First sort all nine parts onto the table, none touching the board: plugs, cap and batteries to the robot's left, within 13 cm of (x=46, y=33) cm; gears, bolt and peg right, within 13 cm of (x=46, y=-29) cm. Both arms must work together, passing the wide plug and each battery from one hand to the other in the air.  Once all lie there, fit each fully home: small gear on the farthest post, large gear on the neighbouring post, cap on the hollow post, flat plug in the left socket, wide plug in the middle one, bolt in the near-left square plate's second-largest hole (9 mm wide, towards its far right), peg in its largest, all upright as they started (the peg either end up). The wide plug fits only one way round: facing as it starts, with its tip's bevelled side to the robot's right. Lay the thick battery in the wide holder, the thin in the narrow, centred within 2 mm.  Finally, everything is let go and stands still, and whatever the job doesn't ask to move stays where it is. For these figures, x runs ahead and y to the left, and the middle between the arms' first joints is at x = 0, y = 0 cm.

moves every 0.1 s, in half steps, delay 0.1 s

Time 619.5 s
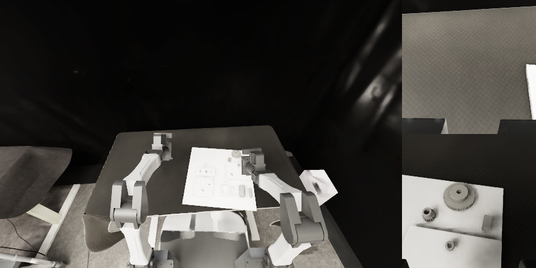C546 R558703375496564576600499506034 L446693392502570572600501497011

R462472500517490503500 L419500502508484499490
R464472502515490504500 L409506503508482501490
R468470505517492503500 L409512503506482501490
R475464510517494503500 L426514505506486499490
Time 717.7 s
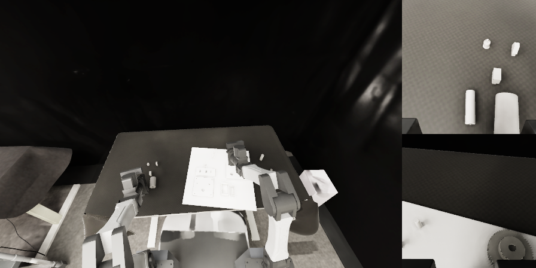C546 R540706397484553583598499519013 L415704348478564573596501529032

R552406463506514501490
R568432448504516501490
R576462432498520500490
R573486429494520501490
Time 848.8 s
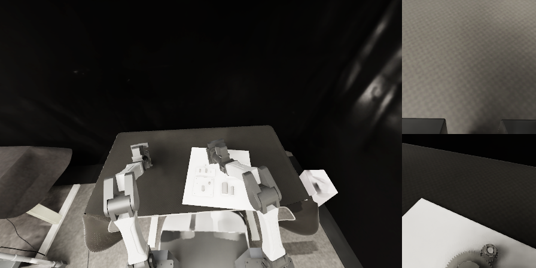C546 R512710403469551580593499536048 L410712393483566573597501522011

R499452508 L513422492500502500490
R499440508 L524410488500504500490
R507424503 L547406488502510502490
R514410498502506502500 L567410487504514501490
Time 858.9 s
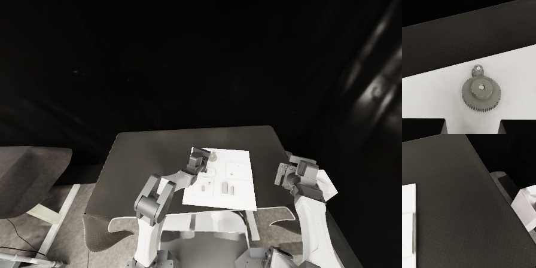C546 R595677342524564572595500468074 L501708389538549579590501457011

L499506496476500512490
L499506496478500512490
L497506496477500510490
L497506496477500510490
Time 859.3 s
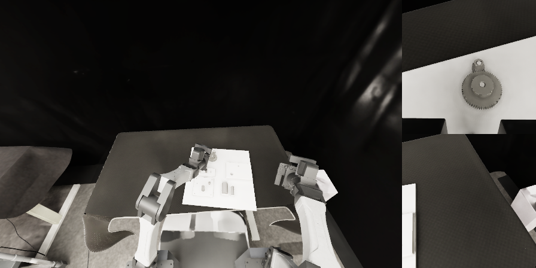C546 R595677342524564572595500468074 L501708389535559573590501456011

L497506494483500507490
L497506494489500504490
L497504494
L497504494
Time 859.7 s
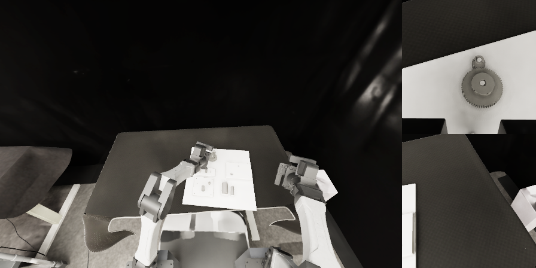C546 R595677342524564572595500468074 L501709389533565569590501456011

L499504494
L497504494
L497504494
L497504494
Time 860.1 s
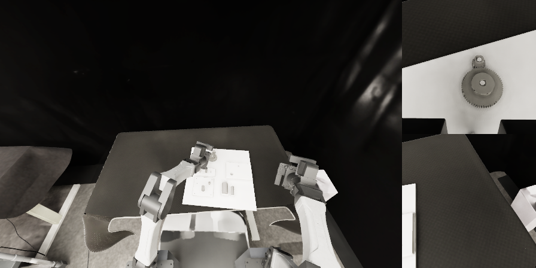C546 R595677342524564572595500468074 L501709389532566568590501456011

L497504494
L497504494
L499504494
L499504494
L499504496
L500494500498500500518
L501484504498500500518
L501480504498500500517
L501470508
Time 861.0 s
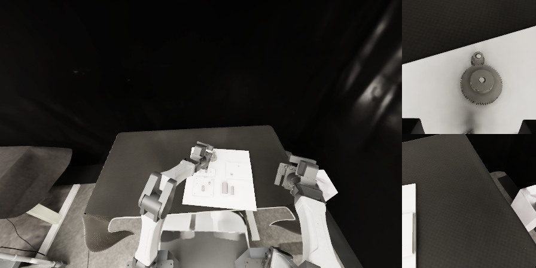C546 R595677342524564572595500468074 L501710388532569565590500456029

L502460512508500499500
L502458514510498496500
L503446516510498496500
L505434517511498496500
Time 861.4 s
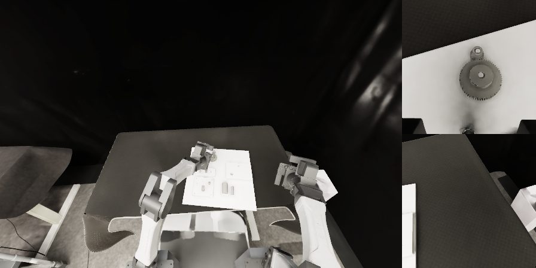C546 R595677342524564572595500468074 L501710387531571563590500456029

L501416518513498496500
L496406513515496495500
L476398502515492495500
L461384495515488495500
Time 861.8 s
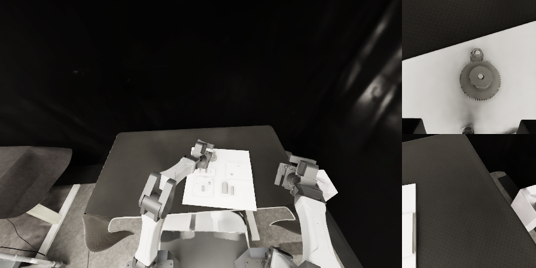C546 R595677342524564572595500468074 L500708387531573562590500456029

L441378488519482493540
L421388479519476493540
L417418480515476495532
L413438480514474498510
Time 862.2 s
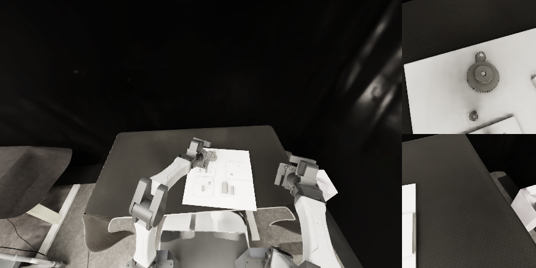C546 R595677342524564572595500468074 L495696382530570564591499459068

L411448477514472498500
L404448470514468500500
L425440486518472499500
L423434491520472499500
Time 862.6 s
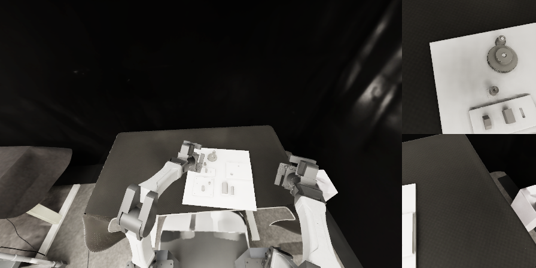C546 R595677342524564572595500468074 L482695375523572565595499468073

L418438485520472499500
L402444474518470499500
L418444485518472499500
L418444485520472499500
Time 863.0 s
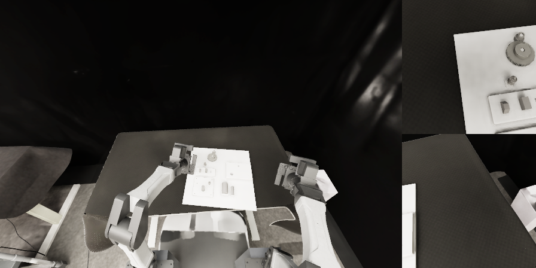C546 R595677342524564572595500468074 L473692371518572568597499476073

L417448480518472499500
L405452467516470499500
L420450481516472501500
L419450479516472501500
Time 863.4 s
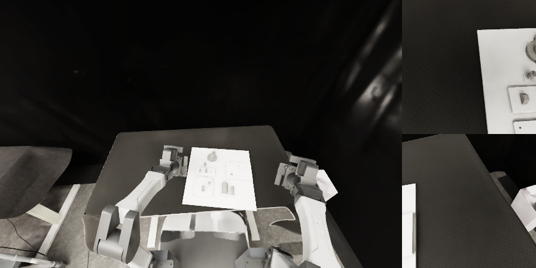C546 R595677342524564572595500468074 L463690366511571570599499485073

L418454473516474501500
L404460460514470502500
L418462469513474504500
L422460471515476504500
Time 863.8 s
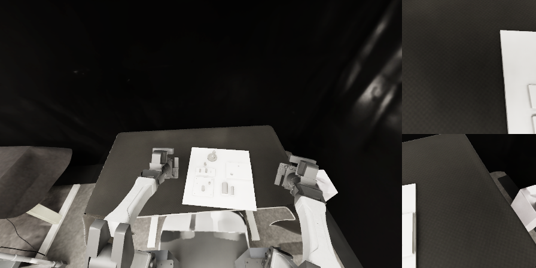C546 R595677342524564572595500468074 L450686361503569572600499496073

L420462469513476504500
L405464457513472504500
L423464466513476504500
L427466466513478504500
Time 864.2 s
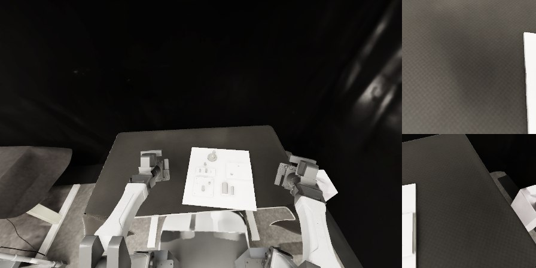C546 R595677342524564572595500468074 L441684356496569572600499506073

L425468464511480506500
L413470456509478507500
L409468455511478506500
L415466454511480506500
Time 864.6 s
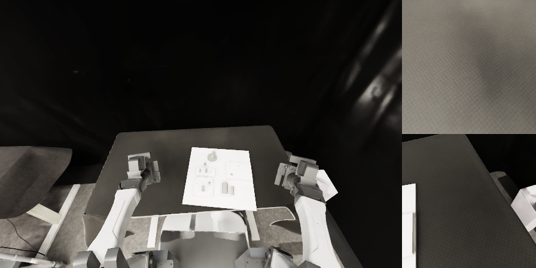C546 R595677342524565572595500468074 L429682351487568572598499518073

L428470459509484505500
L439474462509488505500
L448476468509490507500
L455474471509492507500
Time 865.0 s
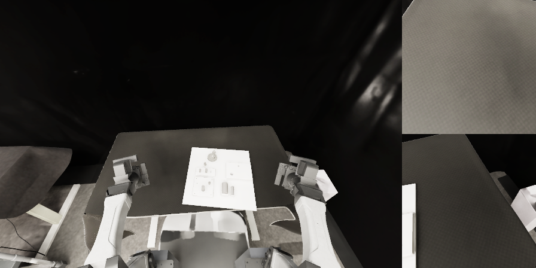C546 R595677342524565572595500468074 L417680345479568570596499529073

L464474478509494507500
L470476481509496507500
L473476484512496508500
L473472486512496508500
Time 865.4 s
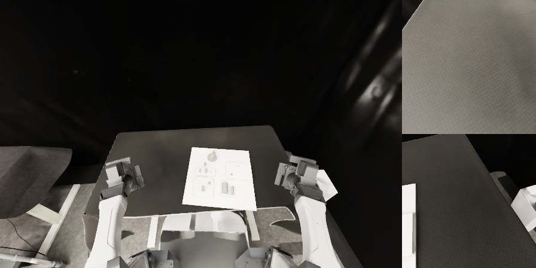C546 R595677342524565572595500468074 L413680342478569569595499532073

L473472486512496510500
L476474488512496508500
L478474488512496508500
L476474488512496508500
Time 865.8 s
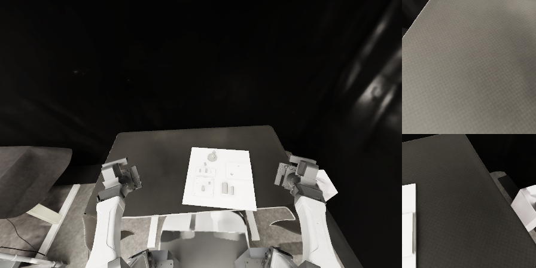C546 R595677342524565572595500468074 L410679340476569569594499534073

L480474491512496510500
L485474494512498510500
L489474496512498510500
L489474496512498510500
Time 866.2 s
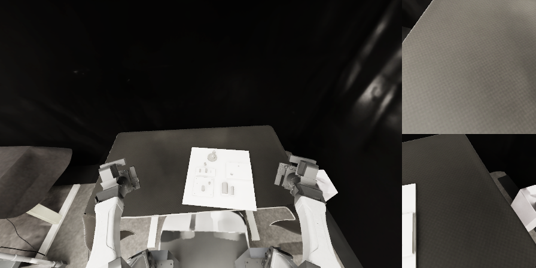C546 R595677342524565572595500468074 L409679340476569569594499535073

L489474496512498508500
L489476496512498508500
L489480498510498509500
L492488501507498507500
L493494505505500505500
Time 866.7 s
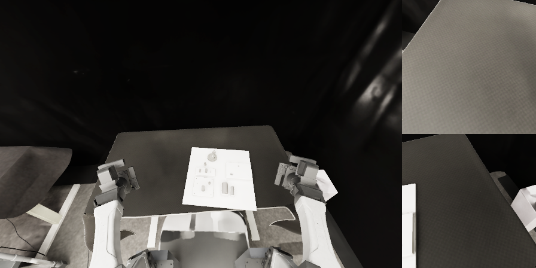C546 R595677342524565572595500468074 L408677338474566570594499535073

L493494507
L493492507
L493492507
L494496503
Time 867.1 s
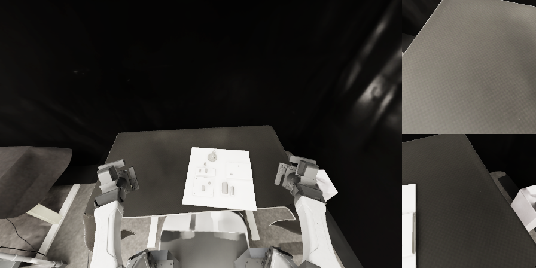C546 R595677342524565572595500468074 L408676339474564572594500534073

L496498501
hold
hold
hold
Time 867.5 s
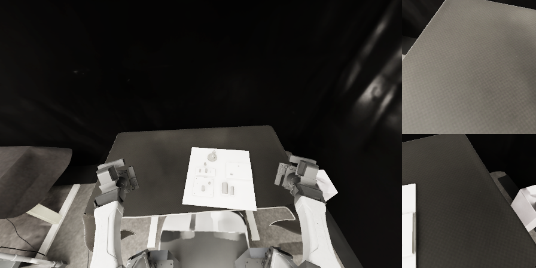C546 R595677342524565572595500468074 L408676339473564572594500535073

hold
hold
hold
hold
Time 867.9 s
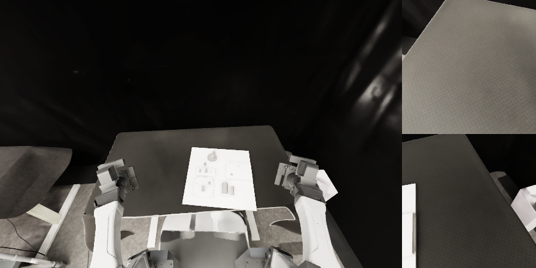C546 R595677342524565572595500468074 L408676339473564572594500535073

hold
hold
hold
hold
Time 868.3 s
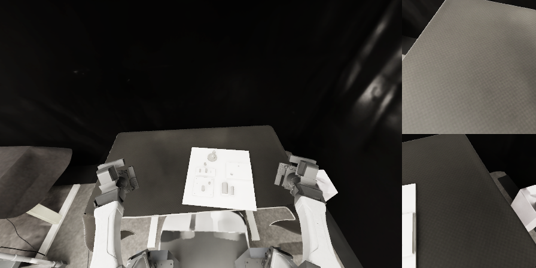C546 R595677342524565572595500468074 L408676339473564572594500535073

hold
hold
hold
hold
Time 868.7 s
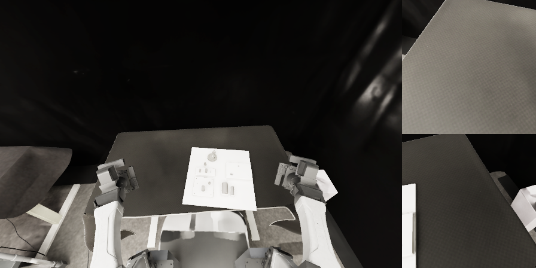C546 R595677342524565572595500468074 L408676339473564572594500535073

done
